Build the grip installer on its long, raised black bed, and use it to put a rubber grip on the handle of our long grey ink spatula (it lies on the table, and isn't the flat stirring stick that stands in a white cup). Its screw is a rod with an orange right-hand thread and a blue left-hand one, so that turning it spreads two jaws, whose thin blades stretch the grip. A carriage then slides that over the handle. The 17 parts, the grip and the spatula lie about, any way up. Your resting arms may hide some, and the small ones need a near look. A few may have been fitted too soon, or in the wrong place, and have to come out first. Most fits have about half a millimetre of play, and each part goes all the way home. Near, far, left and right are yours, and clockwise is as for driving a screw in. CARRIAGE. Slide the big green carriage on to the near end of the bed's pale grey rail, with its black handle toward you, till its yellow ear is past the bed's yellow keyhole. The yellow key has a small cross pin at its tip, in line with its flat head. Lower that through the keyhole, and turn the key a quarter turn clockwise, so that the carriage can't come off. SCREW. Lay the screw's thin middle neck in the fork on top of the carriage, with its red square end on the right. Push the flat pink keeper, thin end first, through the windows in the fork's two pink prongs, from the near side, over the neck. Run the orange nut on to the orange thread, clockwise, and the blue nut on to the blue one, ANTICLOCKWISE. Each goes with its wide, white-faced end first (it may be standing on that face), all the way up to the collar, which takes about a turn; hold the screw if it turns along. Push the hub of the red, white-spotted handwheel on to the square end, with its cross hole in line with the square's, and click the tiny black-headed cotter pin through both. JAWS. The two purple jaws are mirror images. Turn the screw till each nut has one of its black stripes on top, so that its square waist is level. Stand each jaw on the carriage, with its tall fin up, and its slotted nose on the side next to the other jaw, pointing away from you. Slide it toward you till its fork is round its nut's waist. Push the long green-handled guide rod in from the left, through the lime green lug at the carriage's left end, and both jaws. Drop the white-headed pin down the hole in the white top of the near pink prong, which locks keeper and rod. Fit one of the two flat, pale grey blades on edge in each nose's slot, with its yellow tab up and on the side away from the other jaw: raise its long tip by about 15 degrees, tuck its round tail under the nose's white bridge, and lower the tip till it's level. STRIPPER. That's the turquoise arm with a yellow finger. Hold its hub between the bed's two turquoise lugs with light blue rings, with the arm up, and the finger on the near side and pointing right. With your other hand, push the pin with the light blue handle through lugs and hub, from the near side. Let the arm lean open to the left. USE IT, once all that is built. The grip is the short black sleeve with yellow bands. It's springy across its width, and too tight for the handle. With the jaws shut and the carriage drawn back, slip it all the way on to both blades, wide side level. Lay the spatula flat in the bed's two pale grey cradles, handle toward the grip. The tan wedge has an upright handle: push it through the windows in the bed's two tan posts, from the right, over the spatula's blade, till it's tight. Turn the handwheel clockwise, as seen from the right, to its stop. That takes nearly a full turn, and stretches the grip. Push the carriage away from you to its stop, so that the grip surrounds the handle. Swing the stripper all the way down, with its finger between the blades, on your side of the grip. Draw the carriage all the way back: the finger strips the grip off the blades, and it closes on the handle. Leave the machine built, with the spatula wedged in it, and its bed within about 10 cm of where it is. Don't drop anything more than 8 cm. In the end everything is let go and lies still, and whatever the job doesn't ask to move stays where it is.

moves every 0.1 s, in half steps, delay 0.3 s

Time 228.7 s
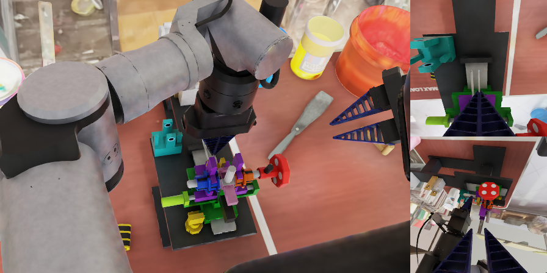C557 R568627336433574508518527405021e663548292 L527666346500600498597500522002e481590304

hold
R518514500500492498515 L500500500500500500514
R536528502503484494515 L500500500500500500507
R560548507503474492508
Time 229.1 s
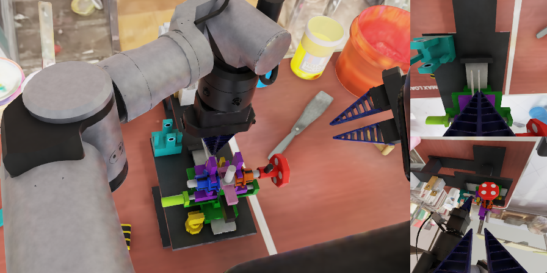C557 R568627336433574508518527405021e663548292 L527666346501600497597500523002e482590304

R576560508505466490500 L502502500
R593576512506462487500 L502492500
R605584514508456485500 L502482500
R609586514508454485500 L502464500
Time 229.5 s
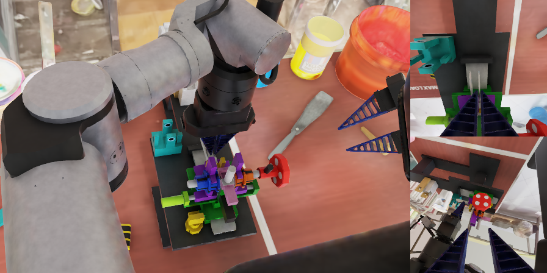C557 R577634336435576499535528411035e663553295 L527666346501600497597500523007e482590304

R609586514508454485500 L502450502e495460506
R607584514508454485500 L473444493502490482500e430468482
R605584514508454485500 L441446484505482468500
R605584514508452485500 L411450470505474452500
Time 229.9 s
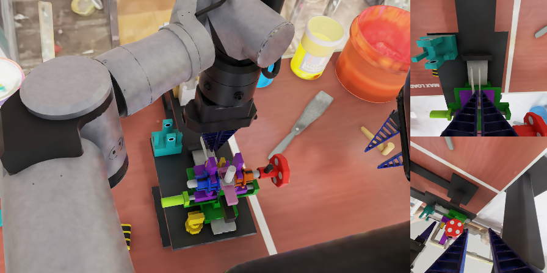C557 R599652337448584483567528431035e664566301 L527661346501600496597500523007e479588303

R605584512508452485500 L408446460505472440500
R605584512508454485500 L390446460505468438500
R608584510508454483500 L394446460505468438500
R608584510508454483500 L399452465504470444500
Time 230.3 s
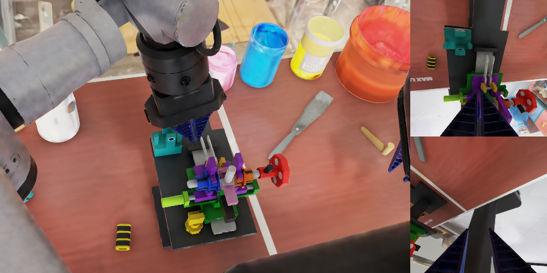C557 R621670340466590472590522463035e660579307 L514649342528596501589473536007e456585292

R606584508508452485500 L407456472504472448500e456522391
R598578507506456487500 L424466478503476458500e477522419
R590570508506462487500e477548504 L436474481500480466500
R572556508505470489500 L455480487500486478500
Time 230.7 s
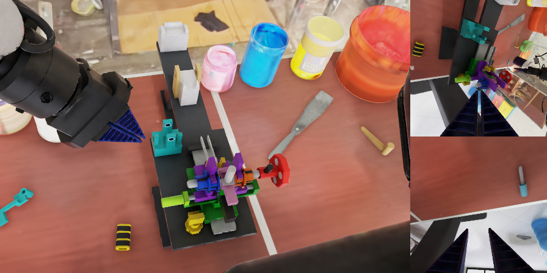C557 R644688342488595470599512500035e655589312 L493637334565575514560438550007e434587264

R556546502505476492500 L467490492500490486500
R540532500503482494500 L486492496501496492500
R528522497500490496500 L496500500
R514512500 L500498500
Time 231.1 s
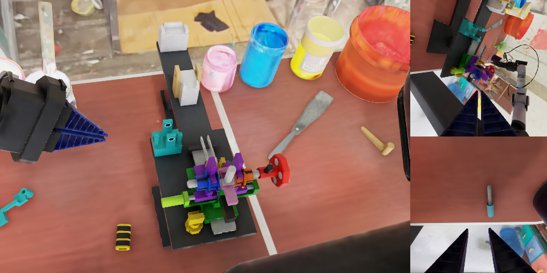C557 R661701344504596474596503528035e651598313 L481632331577559523539427556007e431590252

R506504499
hold
hold
hold
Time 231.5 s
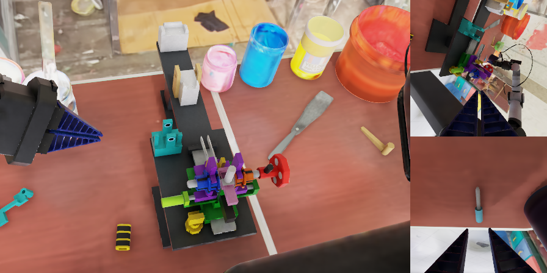C557 R666705344508596475594501534035e649600313 L480632330578557524537426556007e431590251

R502516498500496498500
R502530498
R503536494
R507534495
R505526492
R503520494
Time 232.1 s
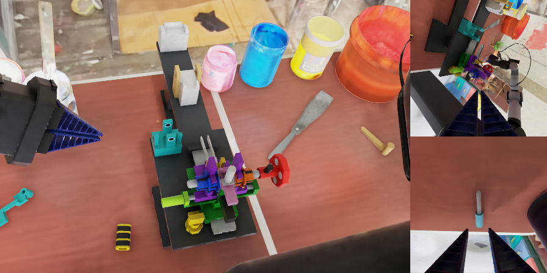C557 R666709344509596475593500536035e647603314 L480632330578557524537426556007e431590251

R504516496e479516506
R502512496e481514506
R502504500
hold
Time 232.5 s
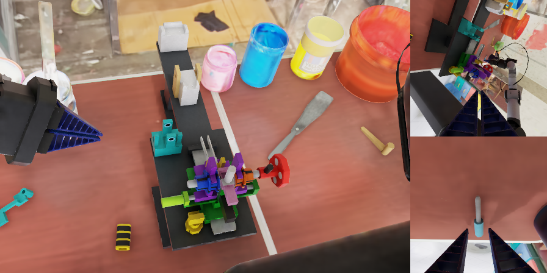C557 R666714343509596475593500536035e644607314 L480632330578557524537426556007e431590251

hold
hold
hold
R500500500498498500465
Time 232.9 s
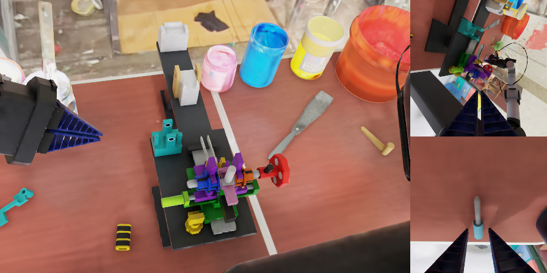C557 R667715342510596475594500535035e643608314 L480632330578557524537426556007e431590251

R500500500498498500465
R500500500500500500479
R502500498500500500487
R500500498500500500487
R500500500500500500487
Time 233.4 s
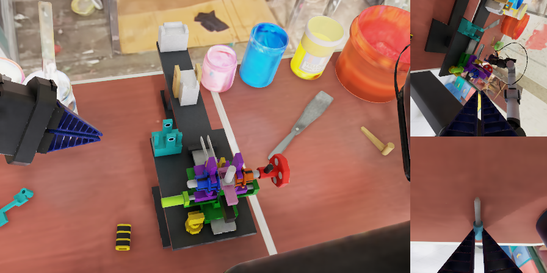C557 R667715342510596475593500536013e642609315 L480632330578557524537426556007e431590251

hold
hold
hold
hold
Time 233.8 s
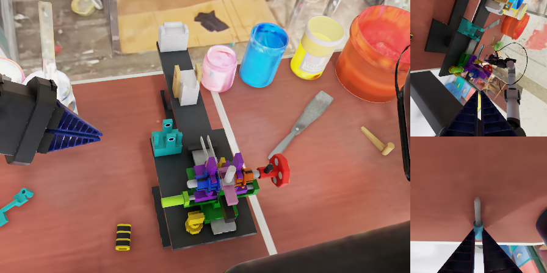C557 R667715342510596475593500536013e642608314 L480632330578557524537426556007e431590251

R498478502
R498456502
R481436506500500502490
R457426511498500504490
R427416522497500506490
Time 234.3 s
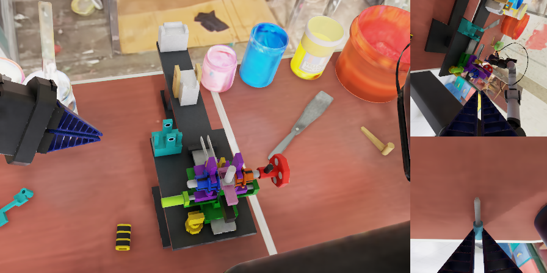C557 R666714343510596475593500536013e644607314 L480632330578557524537426556007e431590251

R408412530499500508490
R402410534501500508490
R406410532499500508490
R406410532499500508490
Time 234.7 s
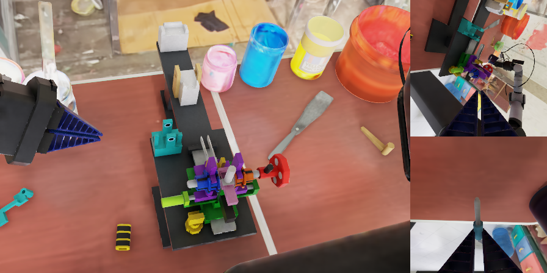C557 R659699344508596473594502534013e651596313 L480632330578557524537426556007e431590251

R406410532499502508490
R398416529499500508490
R390424526499500506490
R381440517499500506490
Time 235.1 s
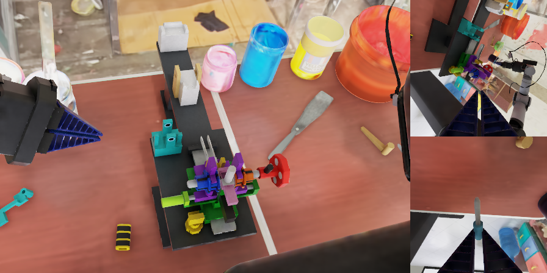C557 R637678351502596472594508532013e650588318 L480632330578557524537426556007e431590251

R376450513501502508490
R371470506499500508490
R369482502499500508490
R368492496497502508490
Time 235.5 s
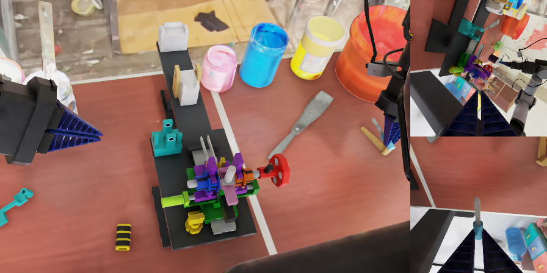C557 R617665355498596471594512531013e644585323 L480632330578557524537426556007e431590251

R370496494497502506490e430498531
R370498492499502506490e425496528
R374498494499502506490
R370500492499502506490
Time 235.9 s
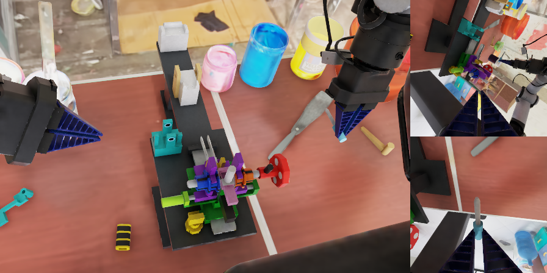C557 R585660355491595470594518529013e629588331 L480632330578557524537426556007e431590251

R368500494499502506490
R370500496499502506490
R372500496499504506490
R372498492497504506490
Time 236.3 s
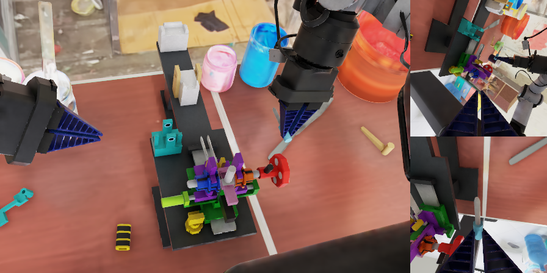C557 R558660353486594469593523528013e611588335 L480632330578557524537426556007e431590251

R373498486497504506490
R384496461499504506490
R394496440499504506490
R410498426499502506490
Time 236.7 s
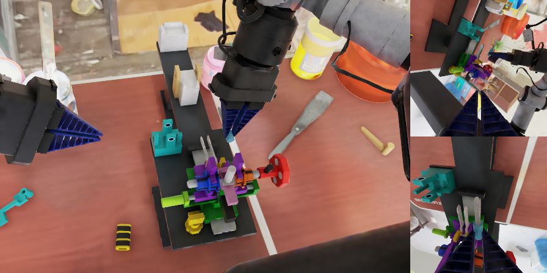C557 R530660351481593467592528526013e589589334 L480632330578557524537426556007e431590251

R422498423499502506490
R475522451
R519544476500498504490
R534542498
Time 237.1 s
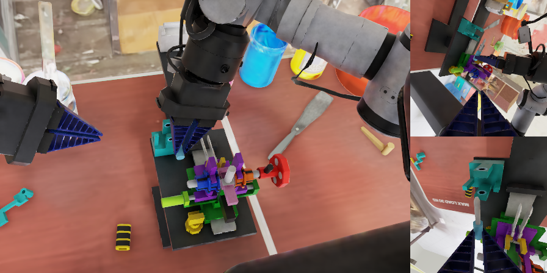C557 R509659338476592468592532522013e578590330 L480632330578557524537426556007e431590251

R525526497498500502490
R510510499
R506504501
hold
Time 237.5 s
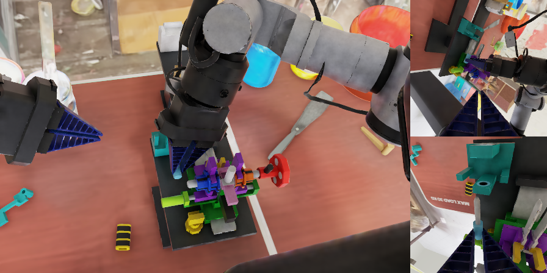C557 R510666333474591467591534523013e583595331 L480632330578557524537426556007e431590251

hold
hold
R499502506
R499502512
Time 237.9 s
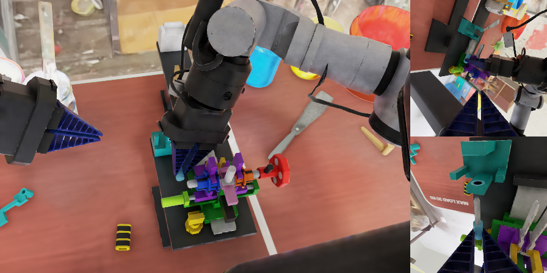C557 R511667333474591467591534522013e584596331 L480632330578557524537426556007e431590251

R499500508
R497498506
R497500506
R497500508
R497498508
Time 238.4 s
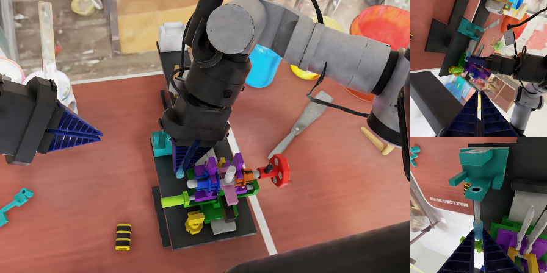C557 R511667335474591467591534522014e583595331 L480632330578557524537426556007e431590251

R497498508
R497498508
R497498508
R497498508
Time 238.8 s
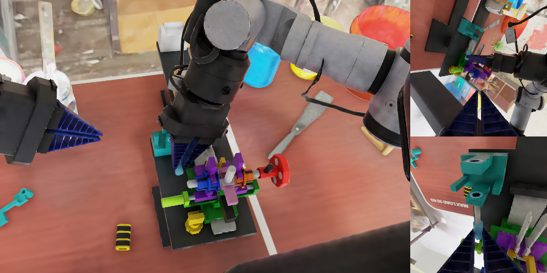C557 R511667337474591467591534522014e581595330 L480632330578557524537426556007e431590251

R497500508
R497500508
R499498506
R499498506
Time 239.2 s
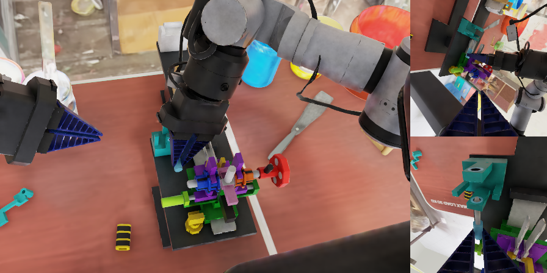C557 R510667338474591467591534522014e579594330 L480632330578557524537426556007e431590251

R497498506
R500498504
hold
hold
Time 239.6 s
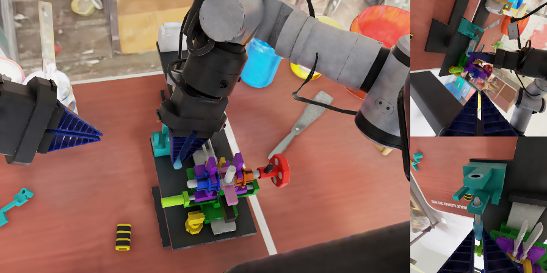C557 R510667340474591467591534522014e578594329 L480632330578557524537426556007e431590251

hold
R500500500500500500514 L488518499499500508538
R500500500500500500510 L474536497498500514538
R500500500500500500507 L456558495497500524524
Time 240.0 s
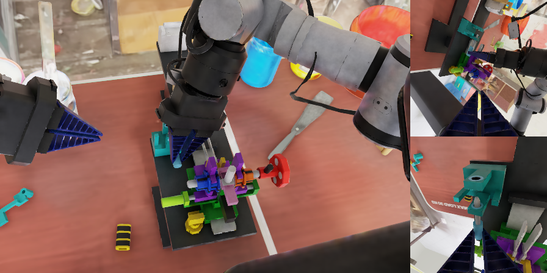C557 R510667340474591467591534522014e577593329 L480632330578557524537426556007e431590251

L444574496499500530506
R502492502 L434588497498500536500
R503484506 L424600494497498542500
R509466513 L422602493497498544500
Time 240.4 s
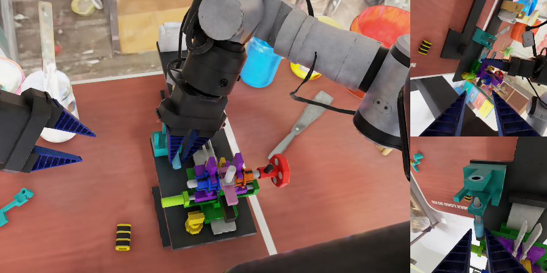C557 R510667340474591467591534522023e577593329 L473641329570567524546432556044e431589251

R512456517 L424604492497500542500
R524436503509498507500 L426604492497500542500e506526503
R534420484519494512500 L426604492497500542500e510532505
R546402465528488519500e640472529 L431602490496500540500
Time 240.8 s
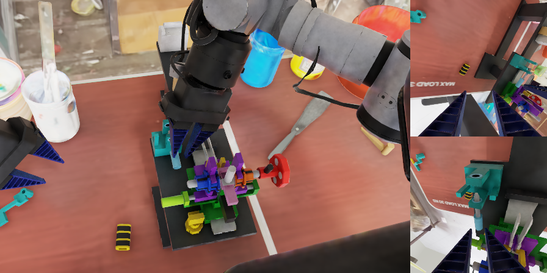C557 R511664341474591467591534522023e578592330 L459659329549584524562447558044e431589251

R549392453534484524500 L429604490496500540500
R554390450535484526500 L432596493498500538500
R556388450535484526500 L440586493498500534500
R551400455532486522500 L452570495497500528500
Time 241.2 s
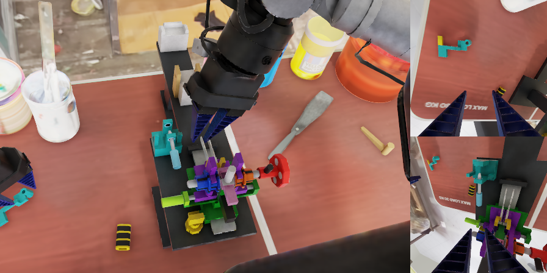C557 R519644339466592479587539530023e601586336 L440683327516596522577474558044e432595252

R545408459530488519500 L462558494498500522500
R534426467524490517500 L472538499498500516500
R527440473519492514500 L482526498499500510500
R520460482511496509500 L492512501
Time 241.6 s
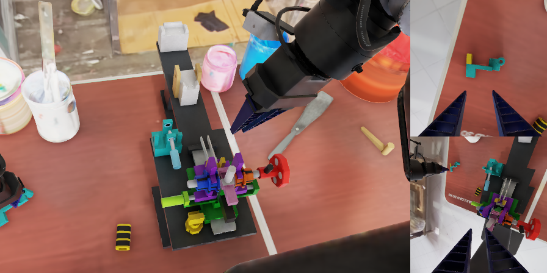C557 R530622330452588497576544548023e624576334 L428700326493598521581493559044e435602255

R513472489510498505500e517496492 L498504500
R505488492e504504498
R500496498
hold
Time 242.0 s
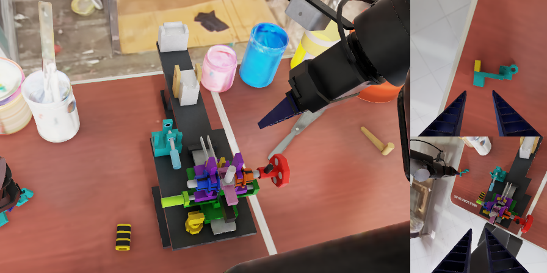C557 R535611326445583505570544556023e633571330 L424704326487597520581498559044e437604256

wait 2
L500514502498500502500
L498528504
L499532506
L493532507
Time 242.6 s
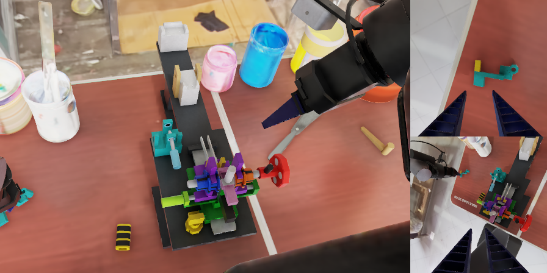C557 R536610325444583506570543557023e634571330 L424705325487597520581499559044e437605256

L495526508
L495520506
L495514506
L498510504
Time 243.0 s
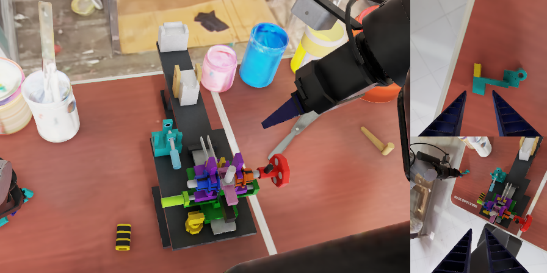C557 R536610325444583506570543557023e634571330 L424712326486597519581500559044e440609259

L500502504
hold
hold
hold
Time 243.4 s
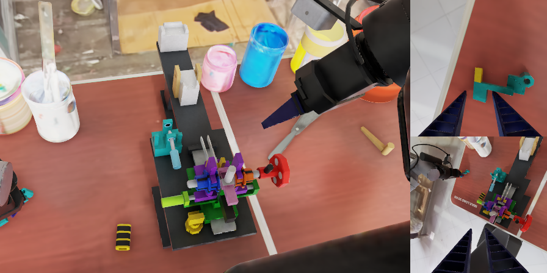C557 R536610325444583506570543557023e634571330 L423715327486597519581500559044e442610261

hold
L502500500500500500460
L500500500500500500460
L500500500500500500470
L500500500500500500478
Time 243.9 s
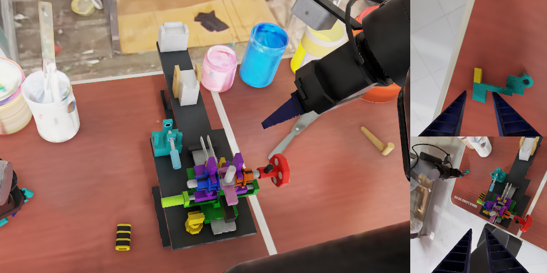C557 R536610325444583506570543557023e634571330 L423715327486597519581500559037e442610261

L500500500500500500478
L500500500500500500478
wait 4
L500476500
L500454500
L510434501505486490490
L524424501510472479490
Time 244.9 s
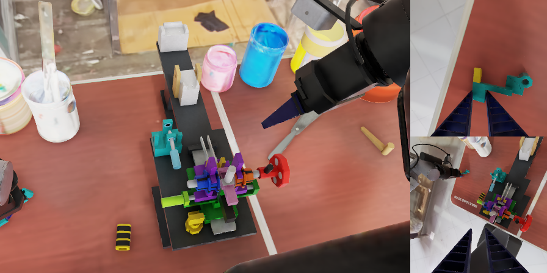C557 R536610325444583506570543557023e634571330 L423714327486597519581500559023e441610261

L534414500514456467490
L545412497515444459490
L549412497513442455490
L553414498511444453490
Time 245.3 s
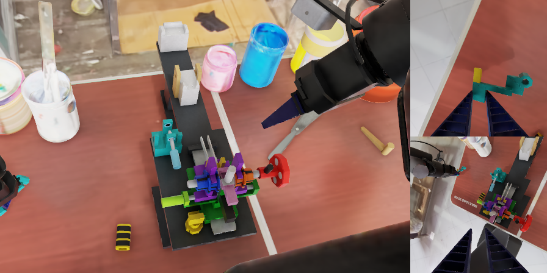C557 R536610325444583506570543557023e634571330 L427700327494597522570488571023e436602255

L558418500505444452490e490480449
L563424499501444450490e493486453
L570428502500446448490
L570434500496448447490
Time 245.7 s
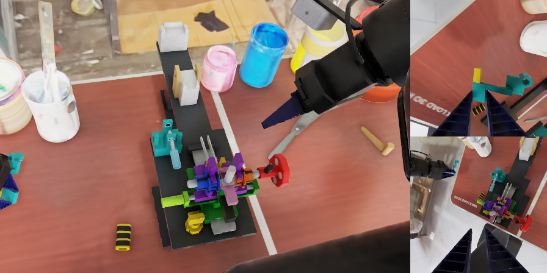C557 R536610325444583506570543557023e634571330 L438681327515593532525465590023e431594244

L576434500492450445490
L577436498488452444490
L576436500484454444490
L577438498482458444490
